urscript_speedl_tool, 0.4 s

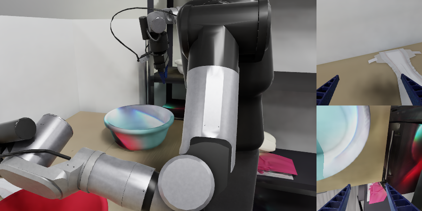R 32 241 1250, 9 95 29, 20 -30 93, 59. L -441 290 527, -84 26 47, 49 2 87, 103. Camera 520, 0 29 96, 100 0 0

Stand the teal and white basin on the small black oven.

speedl(in_tool([0.032, -0.110, 0.011, -0.01, -0.01, -0.10]), a=5) # right
rq_move(109) # right
speedl(in_tool([0.000, 0.000, 0.000, 0.00, 0.00, 0.00]), a=5) # left
rq_move(0) # left
